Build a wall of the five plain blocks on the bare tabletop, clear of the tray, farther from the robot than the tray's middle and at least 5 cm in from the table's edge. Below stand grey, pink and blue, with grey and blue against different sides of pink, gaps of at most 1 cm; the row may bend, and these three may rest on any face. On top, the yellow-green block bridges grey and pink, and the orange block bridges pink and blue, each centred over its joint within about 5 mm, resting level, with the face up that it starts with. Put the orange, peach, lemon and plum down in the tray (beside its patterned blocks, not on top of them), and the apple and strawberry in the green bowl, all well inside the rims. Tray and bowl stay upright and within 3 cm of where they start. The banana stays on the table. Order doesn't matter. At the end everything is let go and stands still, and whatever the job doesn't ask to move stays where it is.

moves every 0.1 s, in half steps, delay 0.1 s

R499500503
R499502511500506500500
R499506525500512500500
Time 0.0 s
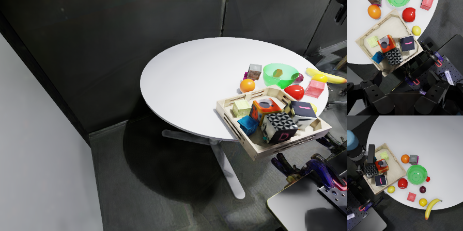C546 R603545350500600502594500467085

R497510543500522500500
R496516560500530500500
R493522578498540501500
R492530595498548501500
R490540608498556501500
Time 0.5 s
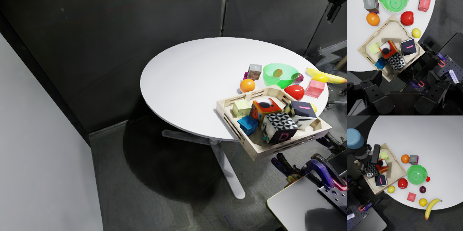C546 R603547358500600502589501454085

R487550621499562503500
R485560633499568503500
R481570640499572503500
R479582647498576501500
R475594650498580501500
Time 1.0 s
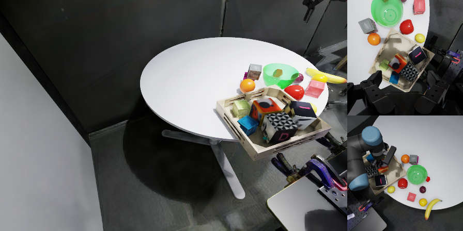C546 R601556380500600501565501424085

R473606651498582501500
R473616649498584501500
R471626643498584501500
R471634637498582501500
R469640629498580501500
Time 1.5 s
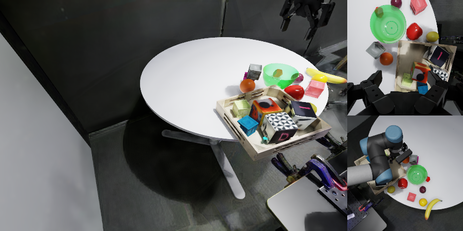C546 R597571400500600501531501405085

R468644621498578501500
R469646610500576500500
R470644599500572500500
R472638586500566500500
R474628573498560501500
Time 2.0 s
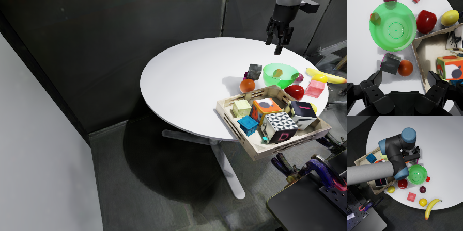C546 R593593419500600501488501401085

R477616562498552501500
R479602548498544501500
R482584537498534501500
R485562526498524501500
R490542516498516501500
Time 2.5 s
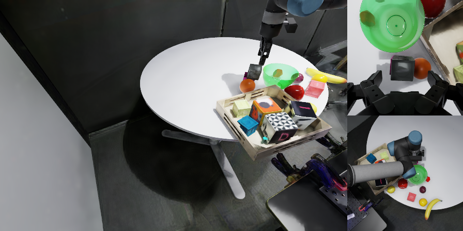C546 R591606426500600500467500405085

R492526507498508501500
R494516502
R496510499
R496508499
R495506497
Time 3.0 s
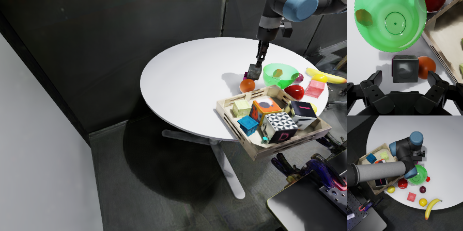C546 R590609427500600500464500407085

R497506497
R497504497
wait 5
R502518499500502500500
R500550500500504500500
R500568500
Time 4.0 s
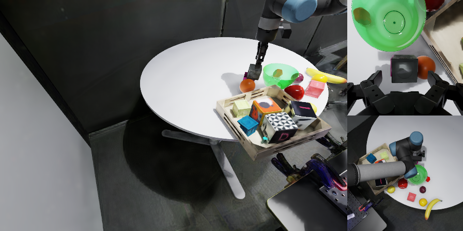C546 R589611427500600500464500407085

R500560500
R500544500
R500526500
R500512500
R500504500
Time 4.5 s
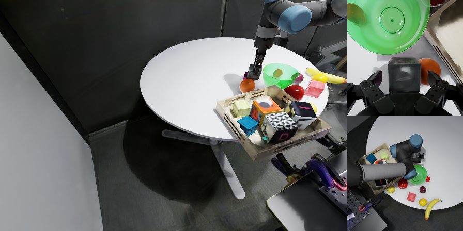C546 R589618427500600500462500407085

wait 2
R500496500
R500496500
R500496500
R500496500
R501496502
R501496502
R501494502
R501494502502500499460
R501492502502500499460
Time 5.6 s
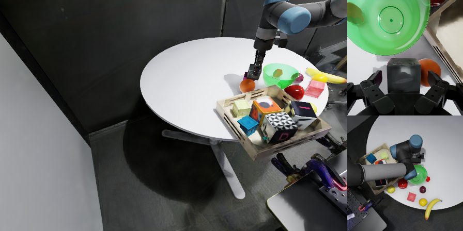C546 R589618427500600499462499407085

R501494502502500499460
R501496502
R501498502500500500460
R500500500500500500460
R500500500500500500460
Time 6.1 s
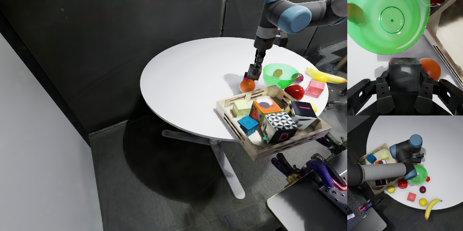C546 R589618427500600500462500407045

R500500500500500500460
R500502500500500500460
R500502500500500500460
R500472500500500500460
R500420500
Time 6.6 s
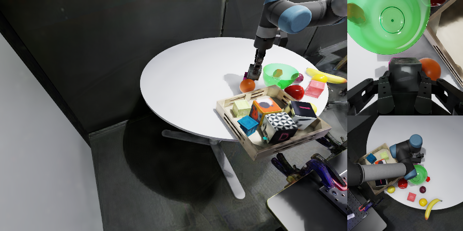C546 R589617427500600500462500407042

R500392500
R500404500
R500430500
R500458500
R500478500
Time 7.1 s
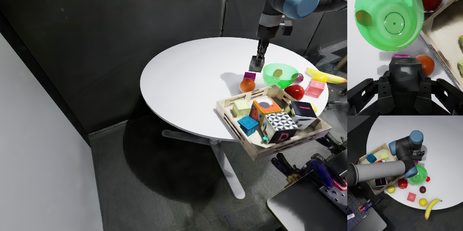C546 R589606427500600500462500407042

R500488500
R500494500
hold
hold
hold
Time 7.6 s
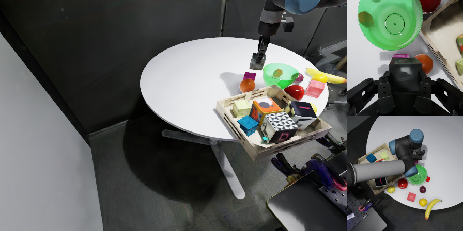C546 R589604427500600500462500407042

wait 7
R443526491500490500490
R316578461500468500490
R318578460500470500490
R220618419500452500490
R278594431500462500490
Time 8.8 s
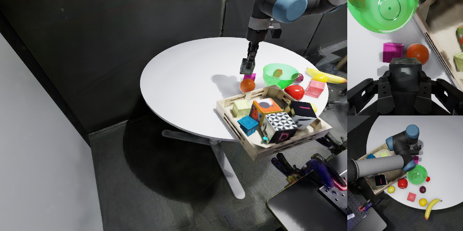C546 R572611424500600500473500404042

R278596418500462500490
R344568437500472500490
R397546457500482500490
R442526476500490500490
R471514488
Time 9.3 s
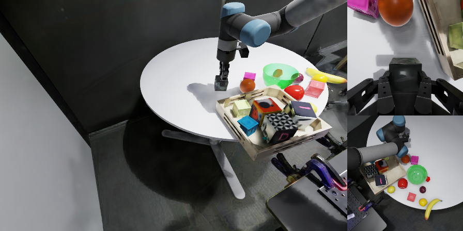C546 R545622414500600500488500401042

R486506496
R494504500
hold
hold
hold
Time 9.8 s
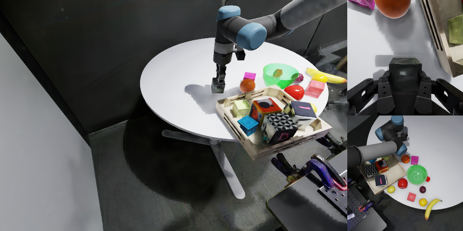C546 R544623413500600500489500401042

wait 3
R504516501
R506546500
R506560500
R508556498
R506540498
R505526496
R505514496
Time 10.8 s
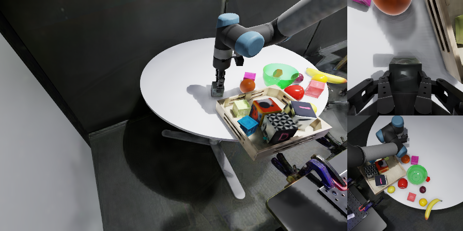C546 R544630414500600501489500401042

R505508496
R506506498
R504504499
R504502499
hold
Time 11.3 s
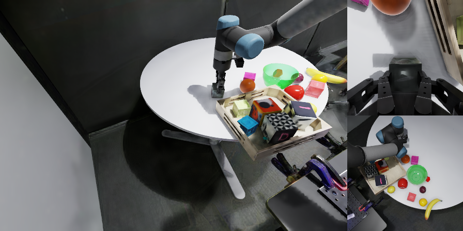C546 R544631413500600500489500401042

hold
R500496500500500500540
R500494500499500498540
R500494500499500498540
R500494500500500500540
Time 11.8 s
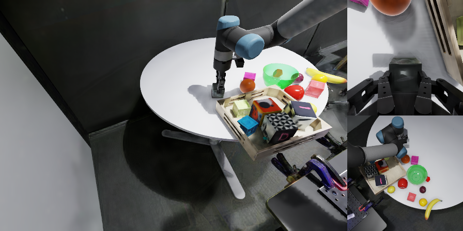C546 R545631413500600500489500401042

R498494501500500500540
R498494501500500500528
R499494503500500500514
R499492503
R497492503
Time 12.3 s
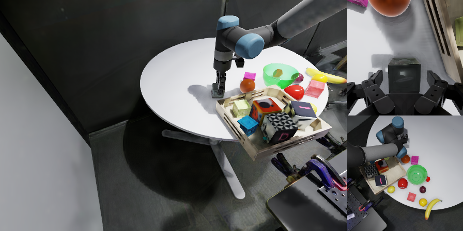C546 R545631413500600499489499401083

R497494503
R497496503
hold
hold
hold
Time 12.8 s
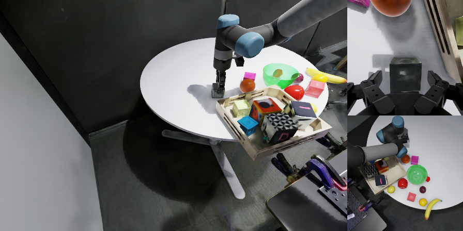C546 R545630414500600500489500401084

R499486498
R499460498
R499446498
R499452498
R499466498
R499480498
R499490498
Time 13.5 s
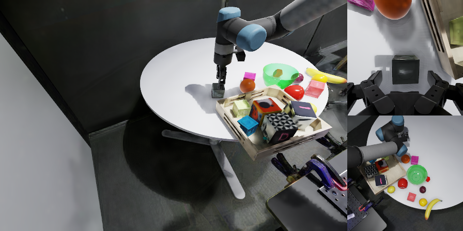C546 R545624413500600500489500401084

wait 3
R500504500
R500504500
R500504500
R500504500
R500504500
R500504500
R502504499
R502504499
R506504500500494500500
R513502502500486500500
R522500504500478500500
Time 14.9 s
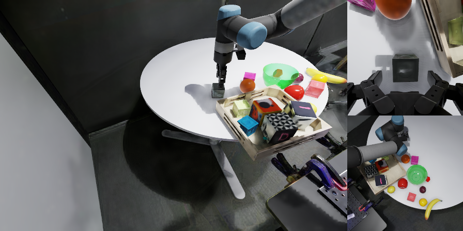C546 R544623413500600500490500400084

R533500504500470500500
R542496506500460500500
R550492507500452500500
R557490509500446500500
R562488510500440500500
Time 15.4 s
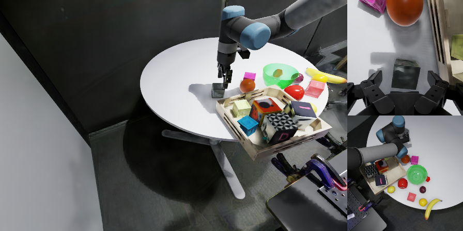C546 R550624414500600499510499400084

R568486510500434500500
R573486511501430502500
R574486510503428501500
R576486508503426501500
R576486508503424501500
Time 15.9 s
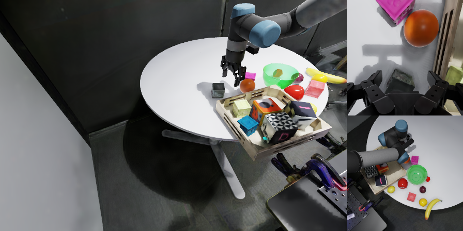C546 R559623415500600499544499410084

R575486506502424499500
R575486504500426500500
R572486503500428500500
R568486502500432500500
R563486501500436500500
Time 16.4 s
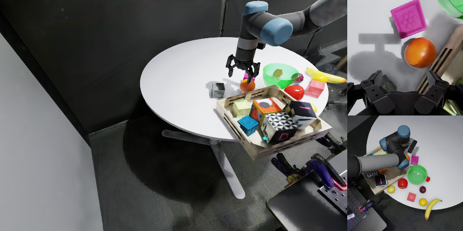C546 R570622416500600499575499434084

R559488501502442499500
R552488500503448501500
R546488500503456501500
R538490501502466499500
R529490499500476500500
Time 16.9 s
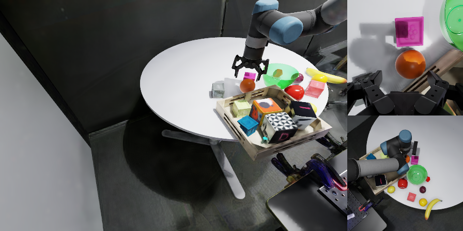C546 R577621415500600500591500458084

R519490500500484500500
R513492500500492500500
R509492501
R506492500
R506492500
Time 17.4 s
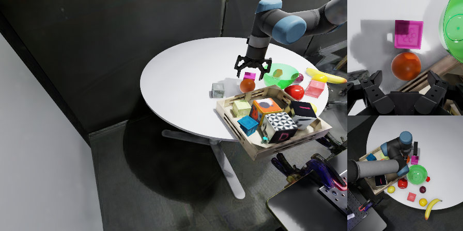C546 R579621415500600499593500464084

R504494501
R504494501
hold
hold
hold
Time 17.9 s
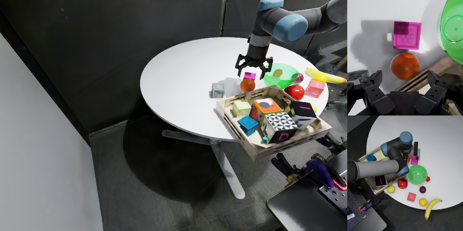C546 R580620415500600500593500464084

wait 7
R498534501
R498592501
R499620498
R499608496
R499578496
R499548496
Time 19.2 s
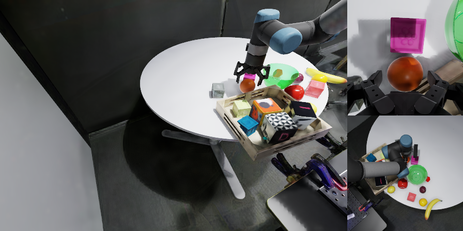C546 R580632416500600500593500463084

R499526496
R499514496
R499510496
R499506498
R499504498
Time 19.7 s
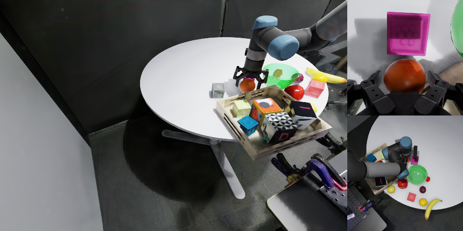C546 R580635415500600500593500463084

hold
hold
hold
hold
R500496500500500500460
R500494500500500500460
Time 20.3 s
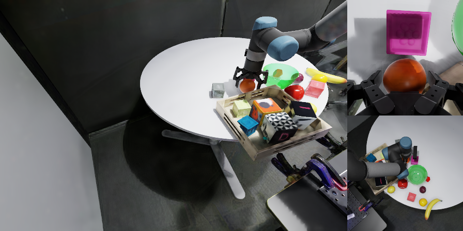C546 R580635415500600500593500464084

R500496500500500500460
R500496500
R501494502502500499460
R501494502502500499460
R501494502502500499460
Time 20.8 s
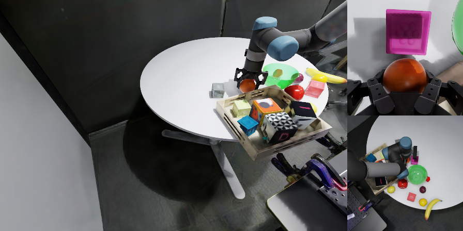C546 R580635415500600499593499464067

R501494502502500499460
R499496503
hold
hold
R499466503
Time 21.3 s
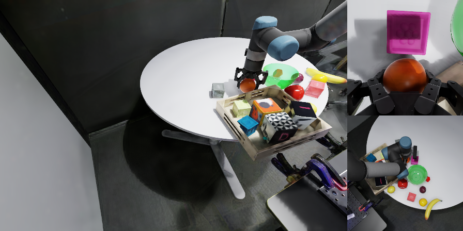C546 R580635415501600500593500464067

R501404502
R500372500
R500386500
R500418500
R500452500
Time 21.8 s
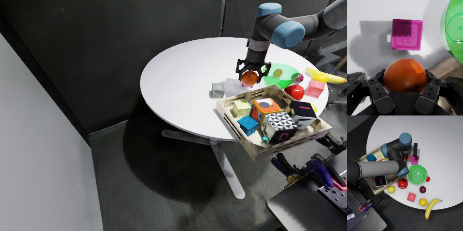C546 R580621415501600500593500464067

R500476500
R501490502
hold
R501508502
R500510500
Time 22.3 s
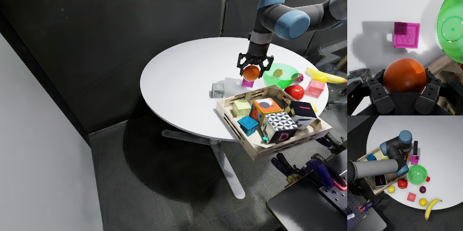C546 R580617415501600500593500464067

R500510500
R500510500
R501510497
R501508497
R501506497
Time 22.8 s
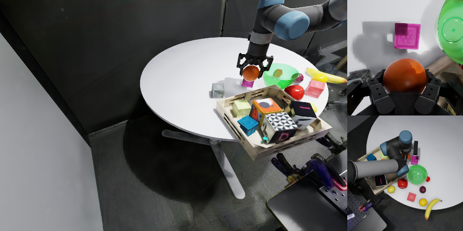C546 R580618416500600501593500464067

R501504497
hold
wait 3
R510496486501496502490
R538494453501490502490
R570490407501480502490
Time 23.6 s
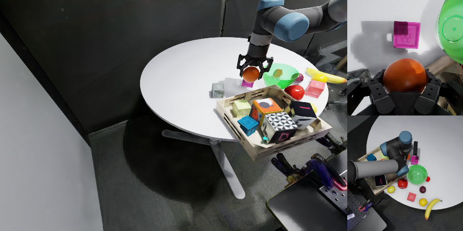C546 R580619414500600500593500465067

R594486364500472500490
R602486343500468500490
R588490358500472500490
R562492397502480499490
R537494438502488499490
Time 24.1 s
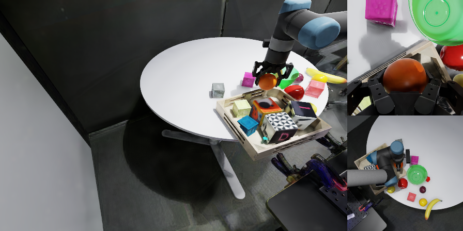C546 R593618394500600499598500478067

R520494469502494499490
R510492486
R505492496
R503492501
R503494501
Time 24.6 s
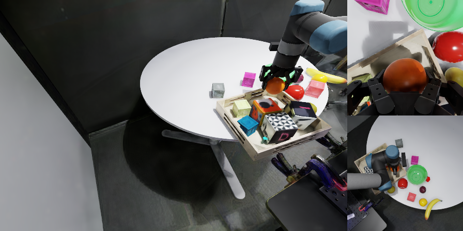C546 R596618390500600499598500481067

R501496504
hold
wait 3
R499534503
R499596503
R500628500
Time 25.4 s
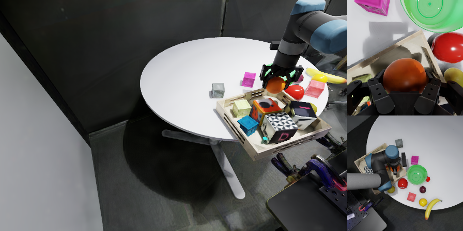C546 R596619391500600500598500480067

R499616496
R500586494
R500552492
R500530494
R500518494
